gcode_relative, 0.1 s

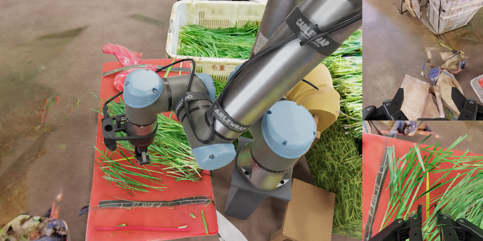R 358 -295 433, 17 4 -99, 52 -85 5, 25. L 369 411 854, 49 -1 -87, -2 -100 -1, 87. Camera 150 -2 1120, 15 -54 -83, -96 -27 1

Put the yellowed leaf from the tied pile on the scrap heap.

T1 G91 G1 X0.0 Y0.1 Z-0.7 A0.0 B0.0 C0.0 S24.8
